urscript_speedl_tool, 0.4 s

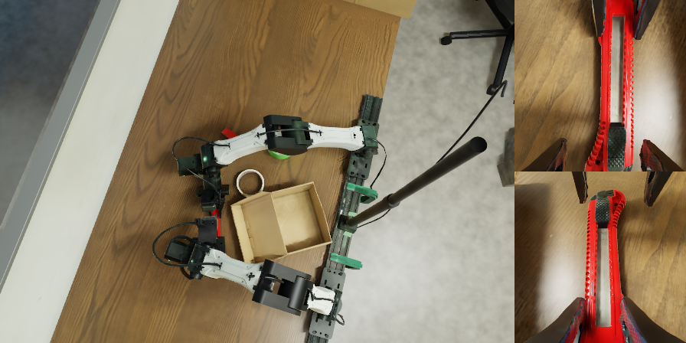R -129 1308 179, 6 52 -85, -100 0 -7, 23. L -135 1284 89, 3 94 35, 100 -5 4, 49. Camera 1322, 0 97 24, 100 0 0

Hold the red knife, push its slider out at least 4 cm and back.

speedl(in_tool([0.000, 0.000, 0.000, 0.00, 0.00, 0.00]), a=5) # right
rq_move(255) # right
speedl(in_tool([-0.012, 0.021, -0.030, 0.09, 0.49, 0.07]), a=5) # left
rq_move(133) # left
